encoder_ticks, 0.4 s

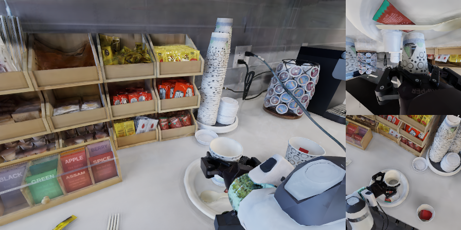R joints -66 -78 110 -133 -36 170 131, 546 251 86, 86 -40 -31, 42 91 0, 82. Camera 277 549 416, 79 -39 -48, -43 -90 2
1298,1164,3295,537,1644,3986,3535,82

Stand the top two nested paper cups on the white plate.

1300,1182,3298,528,1643,3986,3534,82
